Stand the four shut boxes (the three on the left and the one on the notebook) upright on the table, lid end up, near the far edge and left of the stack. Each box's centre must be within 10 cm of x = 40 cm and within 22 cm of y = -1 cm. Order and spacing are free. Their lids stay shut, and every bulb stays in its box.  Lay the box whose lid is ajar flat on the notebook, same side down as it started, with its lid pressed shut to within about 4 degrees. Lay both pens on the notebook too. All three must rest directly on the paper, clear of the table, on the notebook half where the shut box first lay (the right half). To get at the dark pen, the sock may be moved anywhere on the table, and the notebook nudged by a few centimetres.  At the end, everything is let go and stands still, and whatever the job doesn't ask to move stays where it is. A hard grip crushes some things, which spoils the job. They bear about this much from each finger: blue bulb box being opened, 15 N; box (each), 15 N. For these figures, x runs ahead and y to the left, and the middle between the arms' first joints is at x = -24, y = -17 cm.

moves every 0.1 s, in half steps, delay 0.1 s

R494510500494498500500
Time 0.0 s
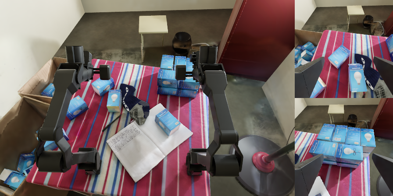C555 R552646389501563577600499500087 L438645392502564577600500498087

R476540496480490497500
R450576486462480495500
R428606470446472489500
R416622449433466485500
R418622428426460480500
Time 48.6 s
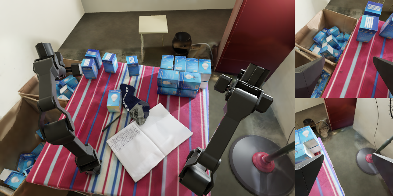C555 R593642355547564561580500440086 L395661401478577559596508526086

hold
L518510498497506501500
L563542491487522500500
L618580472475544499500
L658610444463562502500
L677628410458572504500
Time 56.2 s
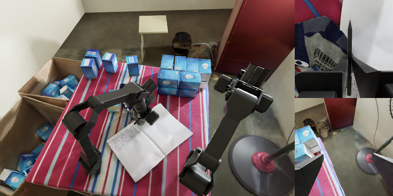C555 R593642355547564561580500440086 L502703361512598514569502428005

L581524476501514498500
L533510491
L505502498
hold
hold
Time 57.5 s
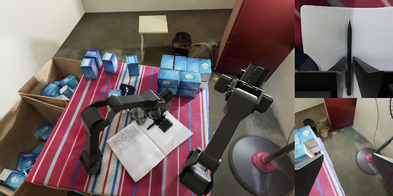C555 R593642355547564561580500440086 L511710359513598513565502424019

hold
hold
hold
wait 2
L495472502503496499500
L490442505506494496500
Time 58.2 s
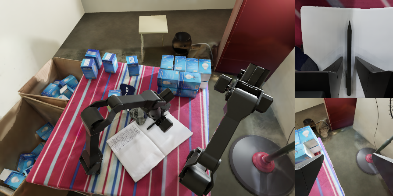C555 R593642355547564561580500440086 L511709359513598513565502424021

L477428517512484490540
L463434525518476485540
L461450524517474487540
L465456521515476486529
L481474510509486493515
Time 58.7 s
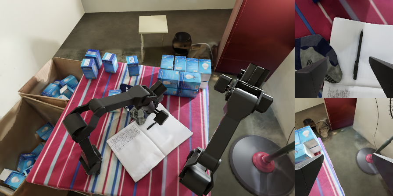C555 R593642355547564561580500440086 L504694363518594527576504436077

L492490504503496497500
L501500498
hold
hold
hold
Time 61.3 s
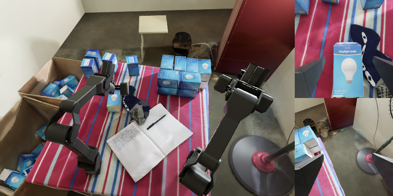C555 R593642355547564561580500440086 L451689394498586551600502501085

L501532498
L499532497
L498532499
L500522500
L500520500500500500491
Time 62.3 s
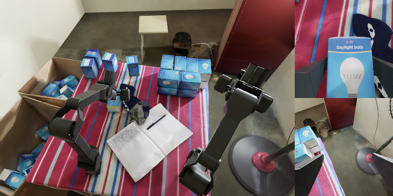C555 R593642355547564561580500440086 L451703394498586551600502502075

L501508498500498500488
L501502498500498500488
hold
hold
hold
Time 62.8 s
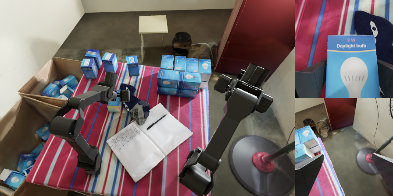C555 R593642355547564561580500440086 L451704394497586551600502503065

hold
L497492497485502501500
L496486494469502504500
L493480491463500504500
L486484486461500503500
L482484485460500500500
L481486482460500500500
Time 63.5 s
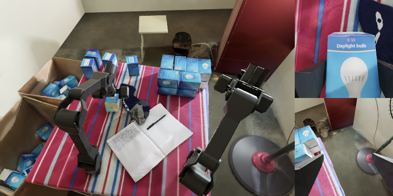C555 R593642355547564561580500440086 L449701392495596526600505502065

L483486481460500498500
L483486481460500498500
L483486483463498497500
L483486483463498495500
L490496503480498497500
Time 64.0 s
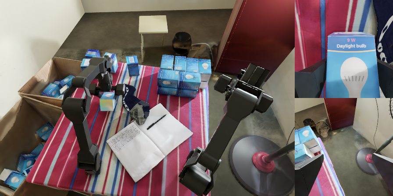C555 R593642355547564561580500440086 L444698387496600491600504501065

L498506518494500498500
L502510530
L502510530
L500512530
L499510525
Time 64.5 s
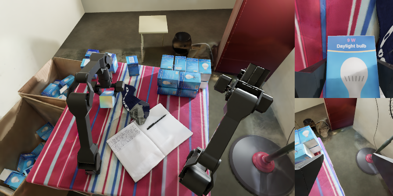C555 R593642355547564561580500440086 L444701393498599486600502501065

L501508526
L501510528
L501506522
L500504511
L499502504
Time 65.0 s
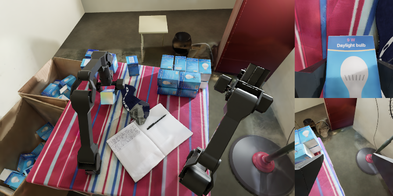C555 R593642355547564561580500440086 L444702397498599485600502501065

L499498502515500501500
L499492504532500501500
L500484506540500500500
L500476506540500502500
L506464500527500501500
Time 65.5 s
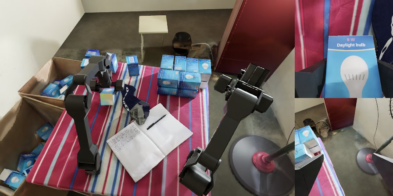C555 R593642355547564561580500440086 L443700398498600506600502501065

L512456496515500501500
L526448486516502502500
L538442477522504504500
L537450479522504504500
L529460483516502502500
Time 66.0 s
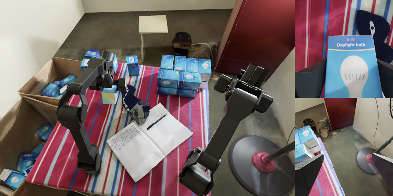C555 R593642355547564561580500440086 L450687394496597525600504499065

L513480492508500501500
L505492498
hold
hold
hold
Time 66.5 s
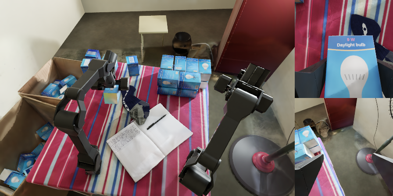C555 R593642355547564561580500440086 L452685393496596529600504500065

L510500501502502501500
L537506498504510499500
L572514494507520498500
L605518487511528500500
L632522475513536498500
L651526459514542497500
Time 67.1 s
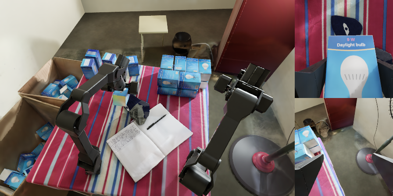C555 R593642355547564561580500440086 L472688390502593536598505481065

L661526437515546493500
L662526416516548491500
L657526399516548491500
L643524386514546490500
L624522379510544489500
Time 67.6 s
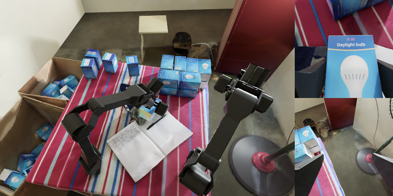C555 R593642355547564561580500440086 L508694371523588542584503447065

L600518381508538488500
L576514394508532490500
L552510419505524493500
L530506451501514496500
L511502481
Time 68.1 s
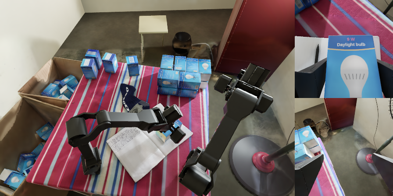C555 R593642355547563561580500440086 L529698346541583538566501425065

L501502496
hold
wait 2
L501514498
L501526498
L503528497
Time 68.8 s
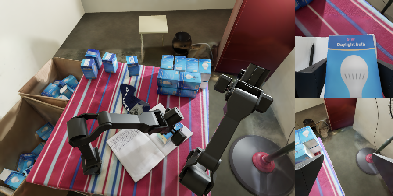C555 R593642355547563561580500440086 L529701344542583538565501424065

L503514499501502498516
L500504500500502500516
L499504497499502502508
hold
hold
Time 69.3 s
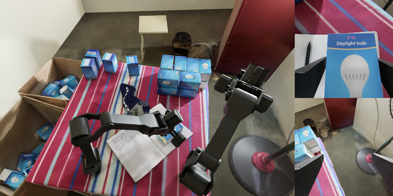C555 R593642355547564561580500440086 L530702344542583537565501424079

hold
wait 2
L500474500500500500507
L500450500500500500507
L491428507497494503500
L483420513491488507500
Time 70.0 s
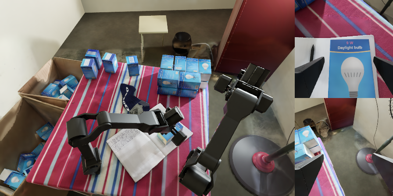C555 R593642355547564561580500440086 L530694344541583537565501424087

L471434521485482512500
L468450525483480513500
L470462523483480511500
L474468520483482511500
L485482512492490506500
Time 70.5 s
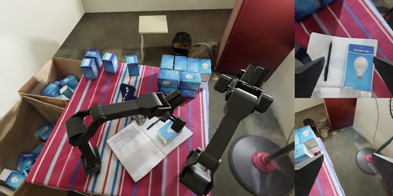C555 R593642355547564561580500440086 L523682350528591532576500435086

L497494503
hold
hold
hold
L492508512497494501500
L469524546492480506500
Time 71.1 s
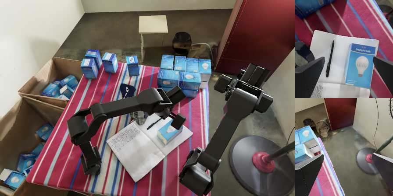C555 R593642355547564561580500440086 L522681351525592530578499437086

L439548587484460509500
L409568612476444513500
L383576618472436513500
L369576606473434511500
L370570585474438508500
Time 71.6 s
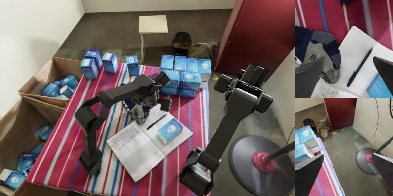C555 R593642355547564561580500440086 L497697377504598518598500480086

L391556561479448505500
L430534534486468503500
L472514513493488502500
hold
hold
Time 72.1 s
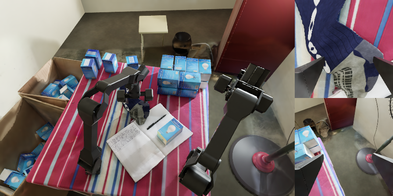C555 R593642355547564561580500440086 L481706386497600508600503505086

hold
hold
L500512500
L501522498500498500500
L500530500
L502528501
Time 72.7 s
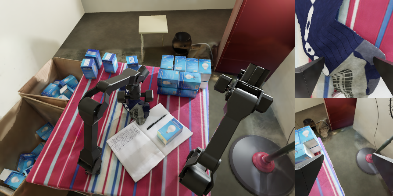C555 R593642355547564561580500440086 L482709385497600508600502505086

L490518505500514500500
L478504507502528501500
L471502509499536502500
L471502509499536502500
L471502511500536500500
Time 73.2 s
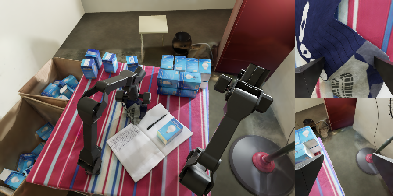C555 R593642355547564561580500440086 L477711387499600508599502484086

L471504509500536500500
L471502509499536502500
L474502508501536503500
L472502507499536502500
L472502507499534502500
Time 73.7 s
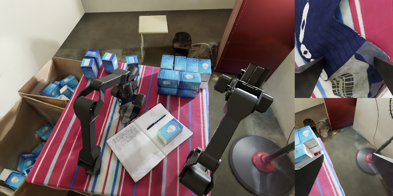C555 R593642355547564561580500440086 L472711389502600509591502458086

L482504504499522502500
L485502505500520500500
L481502506499522502500
L481502506499522502500
L491486501500512500500
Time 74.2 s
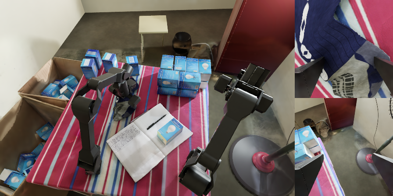C555 R593642355547564561580500440086 L467711391503600508579502439086

L496468499
L500456500
L500452500
L502470501
L500488500
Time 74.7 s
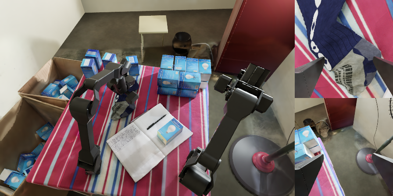C555 R593642355547564561580500440086 L466702391503600508577502436086

hold
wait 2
L501500496
L501498490503502497500
L503494480506504494500
L503496467508506490500
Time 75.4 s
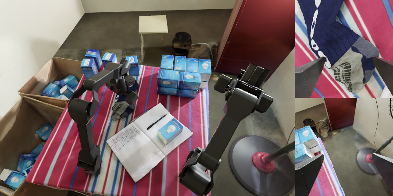C555 R593642355547564561580500440086 L466701389505599510577502436086

L505496457511508487500
L504498448514508484500
L504502442517510483500
L501508437517510483500
L503510437516512485500
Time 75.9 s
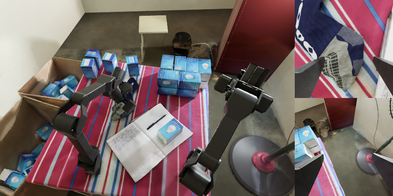C555 R593642355547564561580500440086 L467701377518596519572501431086

L503514437516512485500
L502516441516512485500
L502520448514510486500
L500518458512508490500
L501514467509506493500
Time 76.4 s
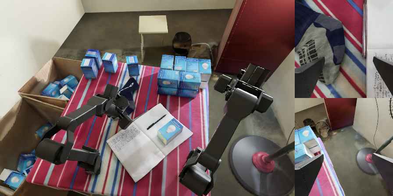C555 R593642355547564561580500440086 L467705362533589530566501424086

L501510479506504496500
L500502494
hold
hold
hold
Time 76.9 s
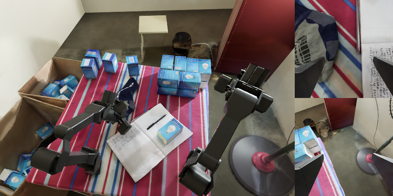C555 R593642355547564561580500440086 L467706359535588532564502423086

hold
L500504500500500500460
L503506499500500500460
L501510496500500500460
L499510496500500500475
L499510497
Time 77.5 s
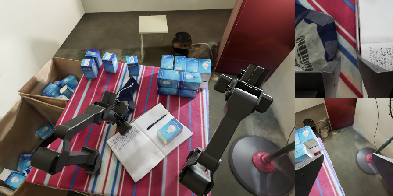C555 R593642355547564561580500440086 L467707359536588532563502423026

L499510497
L499520497
L501528498
L500522500
L509510493
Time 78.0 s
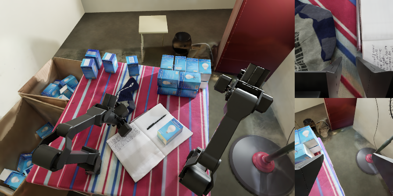C555 R593642355547564561580500440086 L467711358536588532563503423023

L516502485
L523500478
L519500481
L518500498
L519502511
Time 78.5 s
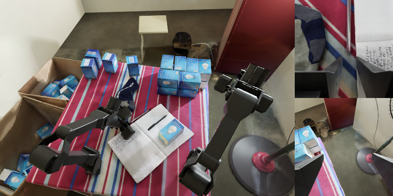C555 R593642355547564561580500440086 L472712355535588532564502423023

L524500517
L523500519
L515502512
L514500514
L518500515
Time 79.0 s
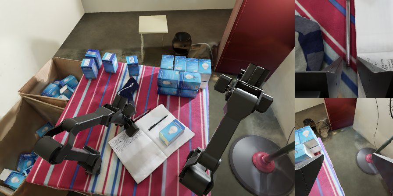C555 R593642355547564561580500440086 L477712359535588532563502423023

L523500519
L521500518
L516500514
L500500500500500500500
L500500500500500500500
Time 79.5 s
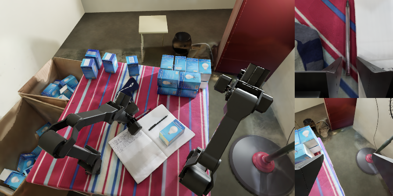C555 R593642355547564561580500440086 L479712360535589531563503422023

hold
hold
hold
hold
L500502500500500500482
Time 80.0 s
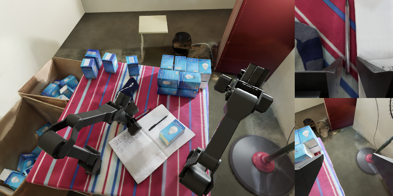C555 R593642355547564561580500440086 L479712360535589531563503422023

L498502499500500500482
L500500500500500500494
hold
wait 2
L500478500500498500507
L498456499
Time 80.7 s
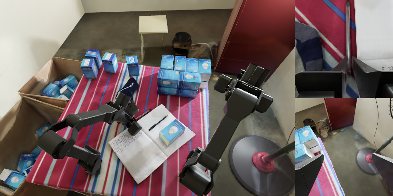C555 R593642355547564561580500440086 L479711360534589531563503422005

L499446502500490500500
L499452502500484500500
L502474501500488500500
L502490501
hold
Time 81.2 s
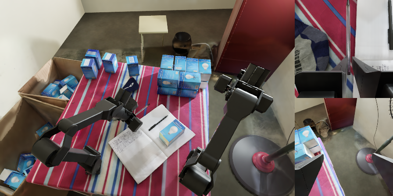C555 R593642355547564561580500440086 L479702361531589533569503428005

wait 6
L522506497
L574516490501504498500
L617522476501508496500
L603520473502506494500
L548512483
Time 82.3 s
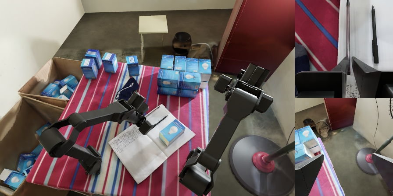C555 R593642355547564561580500440086 L497705356535588533566502425005

L510504497
hold
hold
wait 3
L499512502
L497524503500502500500
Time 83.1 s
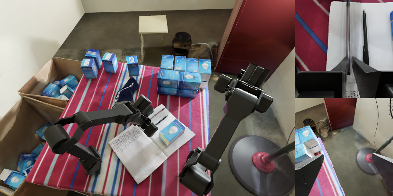C555 R593642355547564561580500440086 L498706356535588533566502425005

L496524505
L497512501499502502517
L500502500498502499517
L500498500500502500510
hold
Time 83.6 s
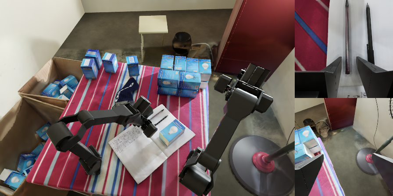C555 R593642355547564561580500440086 L497709357535588532565502424023

hold
hold
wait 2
L497474497
L496448494
L481426482500500500540
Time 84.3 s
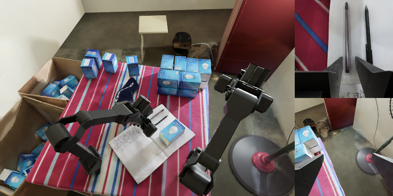C555 R593642355547564561580500440086 L497706357535588532565502424021

L470416472500500500540
L462414463500500500540
L460416462500500500529
L465426468500500500515
L469438474
